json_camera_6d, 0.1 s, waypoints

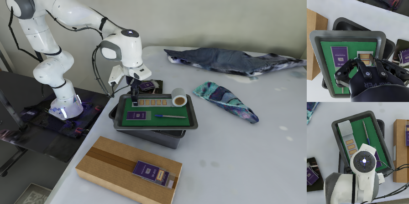R -87 -5 910, 0 77 64, -1 -64 77, 39. Camera 714, 0 -77 -64
{"arm": {"position": [-0.087, -0.005, 0.910], "rotation": [-1.000, 0.000, -0.007, -0.005, -0.635, 0.772], "gripper": 0.039}}

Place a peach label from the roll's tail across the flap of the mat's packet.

{"arm": {"position": [-0.087, -0.022, 0.895], "rotation": [-1.000, 0.003, -0.009, -0.009, -0.638, 0.770], "gripper": 0.020}}
